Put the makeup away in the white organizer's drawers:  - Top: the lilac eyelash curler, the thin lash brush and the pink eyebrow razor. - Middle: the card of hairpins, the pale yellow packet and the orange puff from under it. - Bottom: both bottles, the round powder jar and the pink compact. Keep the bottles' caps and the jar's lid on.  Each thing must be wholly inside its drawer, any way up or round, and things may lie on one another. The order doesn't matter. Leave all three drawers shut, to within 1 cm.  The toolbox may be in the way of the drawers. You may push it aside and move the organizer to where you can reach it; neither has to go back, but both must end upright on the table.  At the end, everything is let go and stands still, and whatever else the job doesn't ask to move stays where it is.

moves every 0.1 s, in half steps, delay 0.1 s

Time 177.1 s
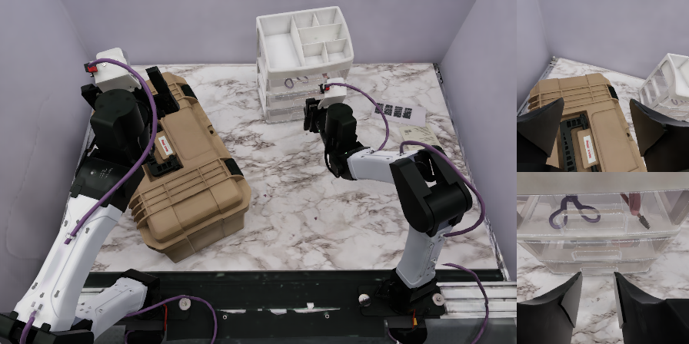C560 R538705421481518597598501519040 L442643383483506598597483517088

R493554514481500492500
R495556511481500492500
R497554505481500492500
R499554502481500492500
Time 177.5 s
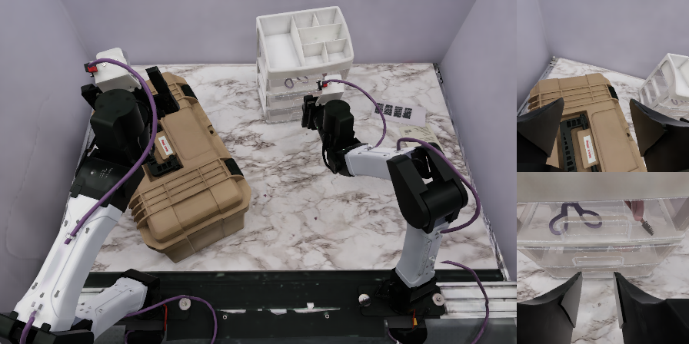C560 R537706423481518597598501519040 L442643383483506598597483517088

R500554500481500492500
R500554500481500492500
R500552500481500492500
R501550498483500493500
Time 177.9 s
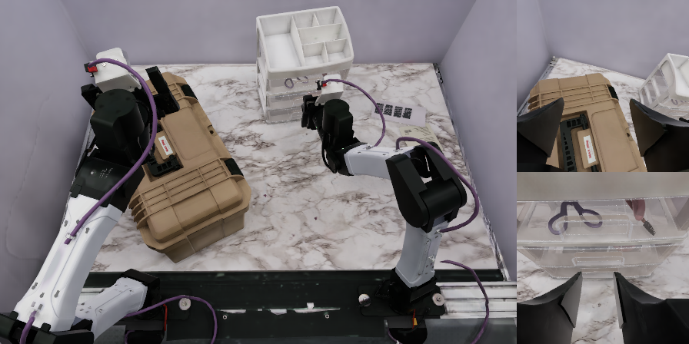C560 R537707424481519596598501519040 L442643383483506598597483517088

R502538494486500493500
R502522494491500496500
R499508497
hold
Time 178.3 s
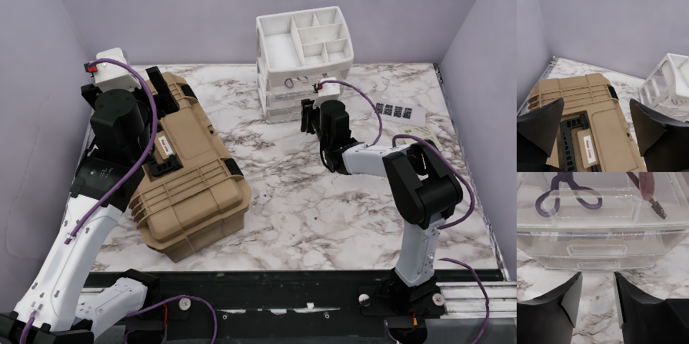C560 R537713423482526595598499519040 L442643383483506598597483517088

R499496502
R499496502
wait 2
R496498512
R491500523504500501500
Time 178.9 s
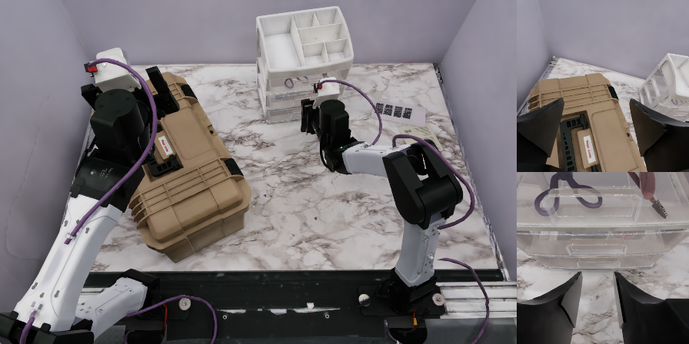C560 R537713423482527595598499519040 L442643383483506598597483517088

R490500532
R491504530
R495500528
R495496525
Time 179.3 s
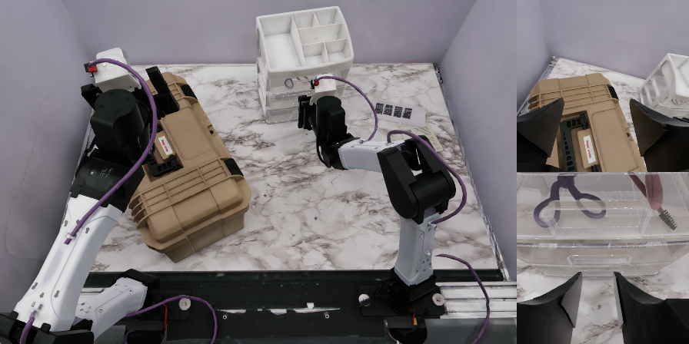C560 R535713428481525595598499519040 L442643383483506598597483517088

R496500524
R495506521
R494510520
R492512522
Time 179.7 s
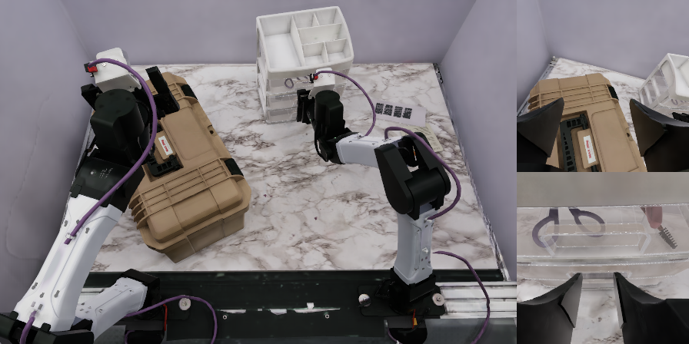C560 R534712432482524595598499519040 L442643383483506598597483517088

R495510518
R495506514
R498504506
R498500503
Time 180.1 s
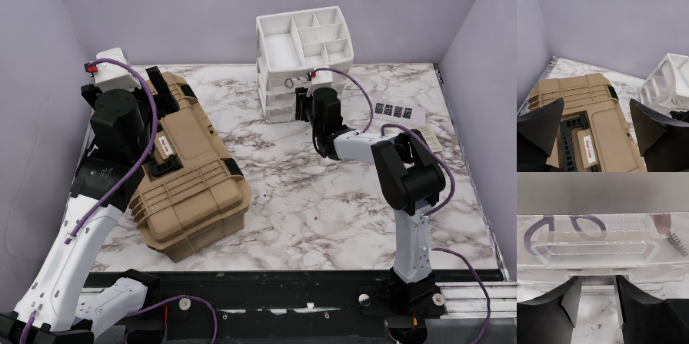C560 R534714435482526595598499519040 L442643383483506598597483517088

R498498503500498500540
R498498503500498500540
R496498502500498500535
R494496501500496500520
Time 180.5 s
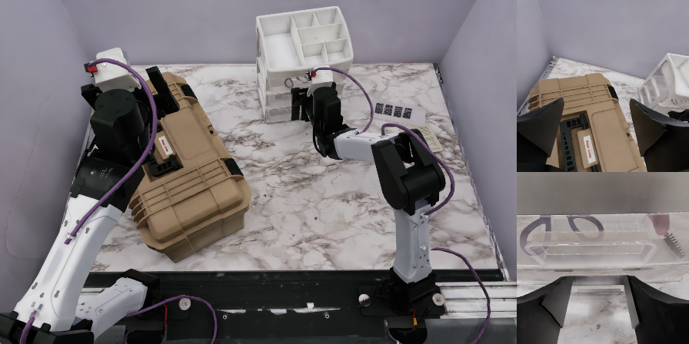C560 R534714435482526595598499519066 L442643383483506598597483517088

R494498501500496500521
R496498502500498500521
R496496495502498501521
R497498491502498501521
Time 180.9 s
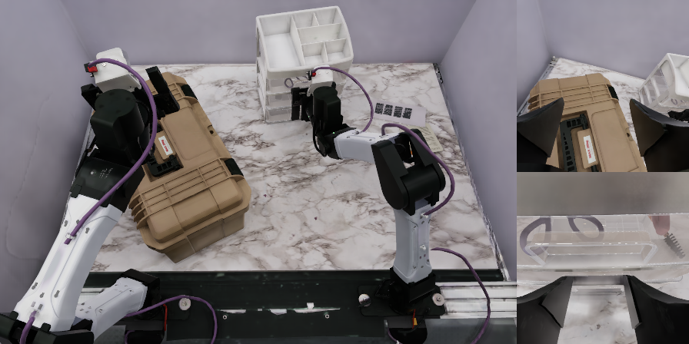C560 R534714435482526595598499519066 L442643383483506598597483517088

R501498477502498501521
R506498463502498501521
R512498443502498501521
R518498425500498500521
R520498414498500499520
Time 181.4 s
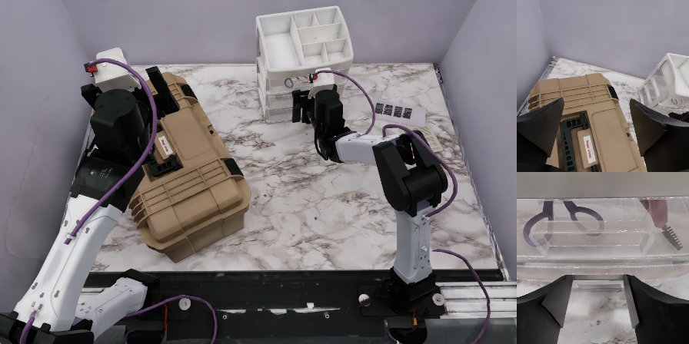C560 R535714432481525595598499520066 L442643383483506598597483517088

R518498413498502499520
R520498414499504497520
R520498414501504498520
R520496414501506498520
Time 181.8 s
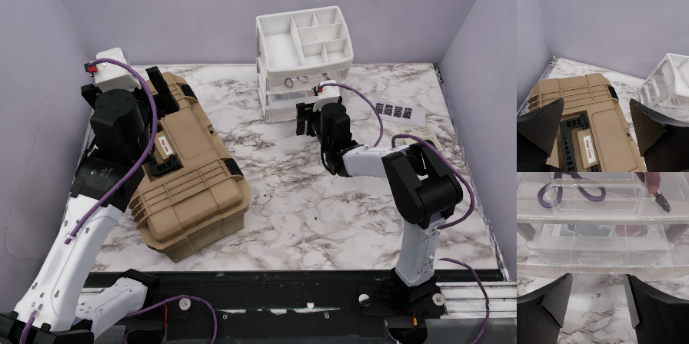C560 R537714421479526594598499522067 L442643383483506598597483517088

R520496414500506500520
R519496416502506501519
R519496419502506501519
R516496438502506501519
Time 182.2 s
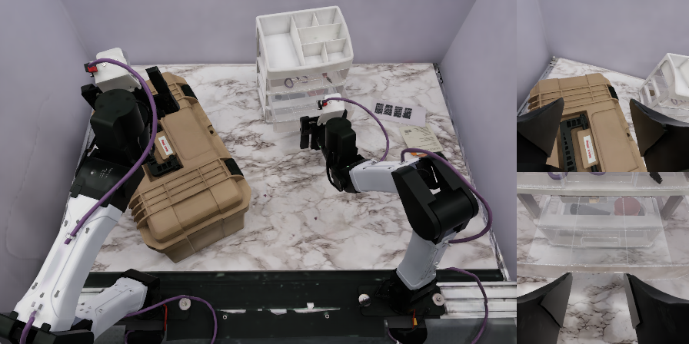C560 R539714410479527594598498522067 L442643383483506598597483517088

R514496444502504501519
R512494447503504502519
R512494450503504502519
R512494455503506502519
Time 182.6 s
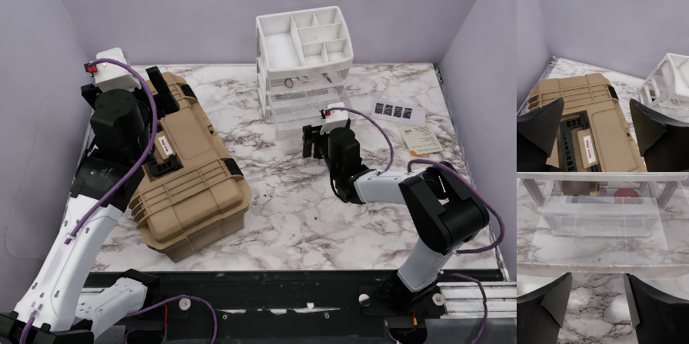C560 R540714403479527594598498522067 L442643383483506598597483517088

R510494461503506502519
R510494468503504502519
R508494474503504502519
R506494477503504502496
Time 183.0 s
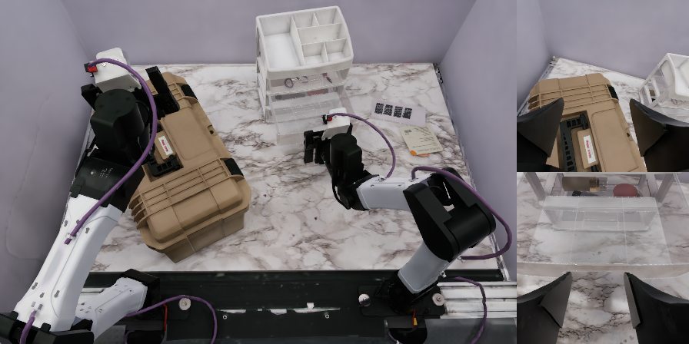C560 R541714400480527594598498522068 L442643383483506598597483517088

R506494477
R508494471
R510494468
R514494466503506502500
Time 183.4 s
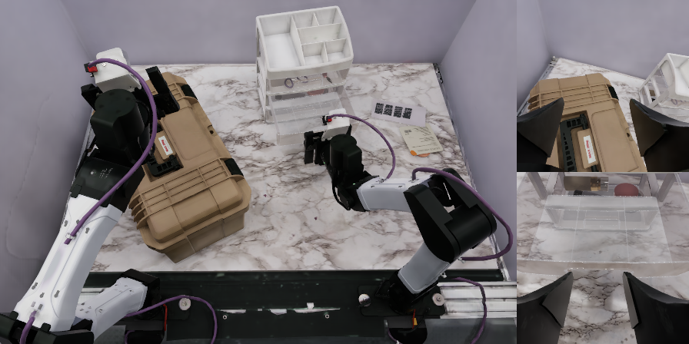C560 R541714399479527594598498522065 L442643383483506598597483517088

R514494466503506502500
R500500500500500500500
R500500500
hold
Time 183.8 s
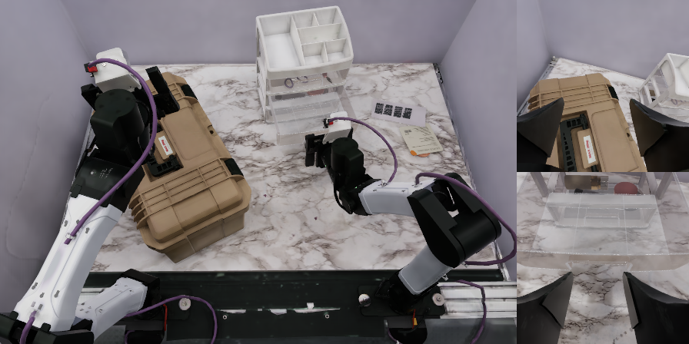C560 R541713398479526594597498522065 L442643383483506598597483517088

R505504496
R506506495
R508504496
R516498477498506499500
R524490461500510500500
R540492452496504485500
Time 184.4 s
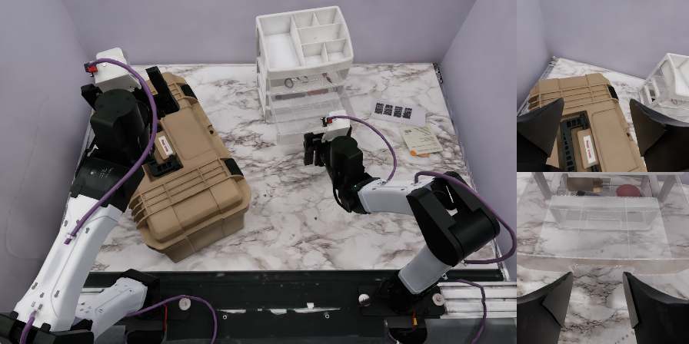C560 R540712398479526594597498523065 L442643383483506598597483517088

R551498450490498472500
R573514461485490458500
R594534470482486449500
R581544473482488456500
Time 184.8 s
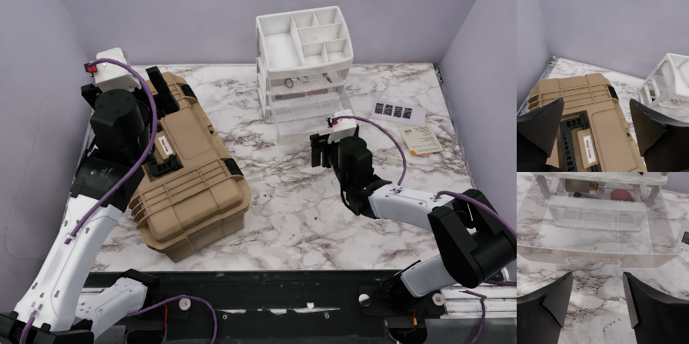C560 R548707394480529594596488524065 L442643383483506598597483517088

R577550473481482458492
R571548471481478458492
R571544474481478460494
R582538476483480461488
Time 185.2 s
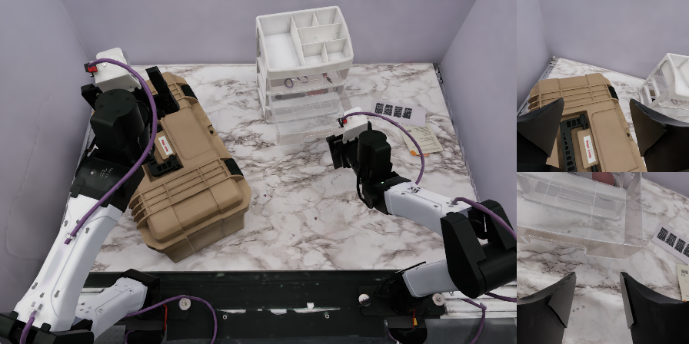C560 R559710394481537591592474529057 L442643383483506598597483517088

R578536478484478460488
R570532480484476463492
R572526484486476461489
R574520488487474462489
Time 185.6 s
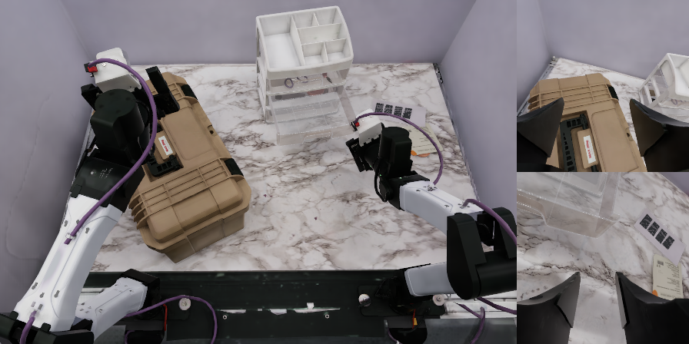C560 R574716393484548586584461538042 L442643383483506598597483517088

R569510494491474464492
R570510497491474464488
R571518495489474463489
R567524495486474464492
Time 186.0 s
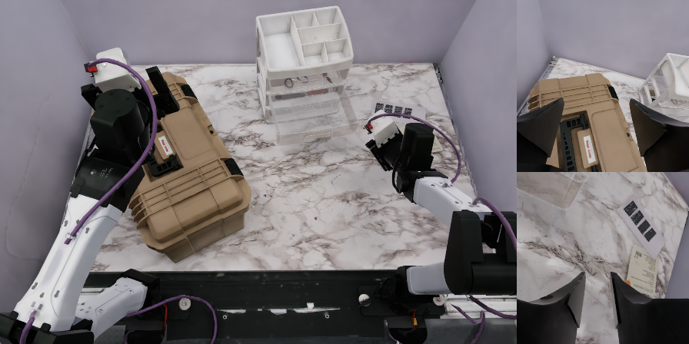C560 R587716394485553584575451544028 L442643383483506598597483517088

R568530493483474464493
R571530493483474464493
R568526493487474467495
R571528493485474465500
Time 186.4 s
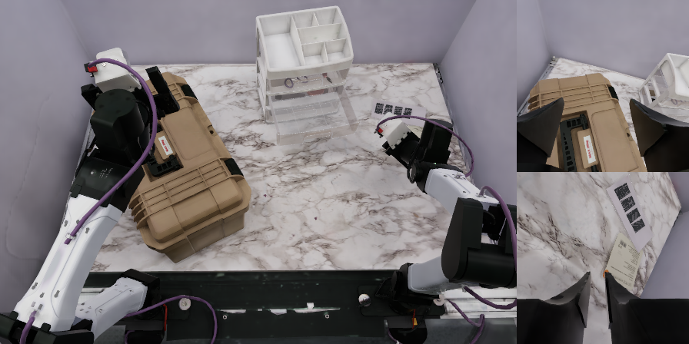C560 R599718395488559580562442553017 L442643383483506598597483517088

R569530494485472465500
R567528495487474467500
R568528496485474465500
R566530497485474465500
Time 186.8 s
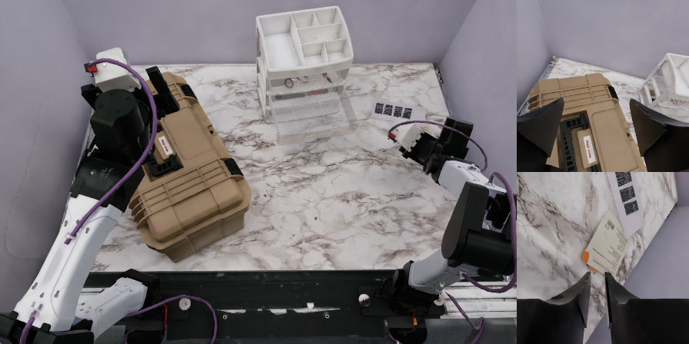C560 R612721396492565576547436560017 L442643383483506598597483517088

R560526498485476468500
R551528496485476468500
R538528494486478471500
R533526494488480475500
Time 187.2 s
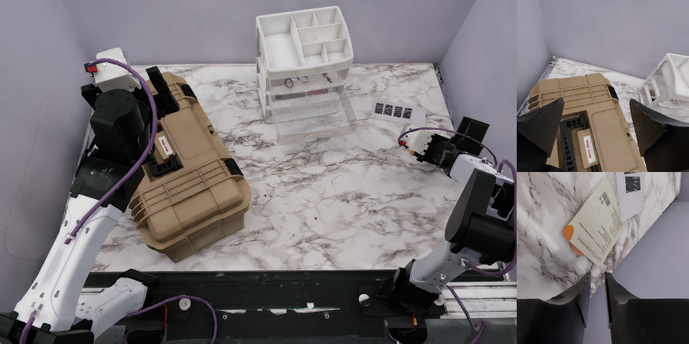C560 R624724396497569572532432566017 L442643383483506598597483517088

R526524494489484478500
R523520491490488483500
R519520494488490482500
R517520492488490482500
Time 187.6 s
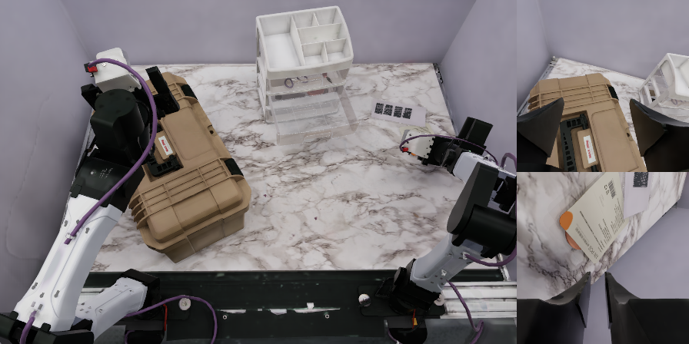C560 R628726397498571570520431570017 L442643383483506598597483517088

R515524493488490479500
R515526489488492479500
R514526490488492479500
R514520490490494483500
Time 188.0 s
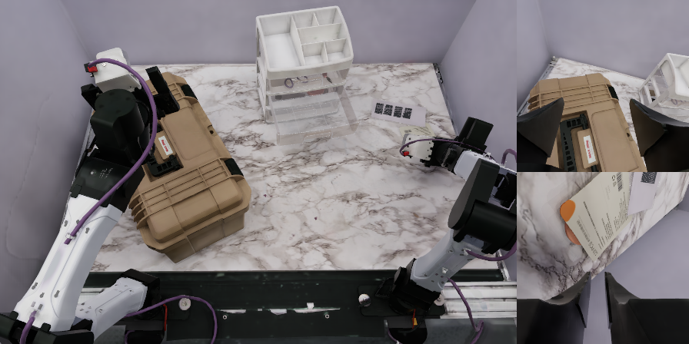C560 R631728398502574568510433573017 L442643383483506598597483517088

R510516492492496487500
R507510493494500491500
R505506493496500495500
R505506493
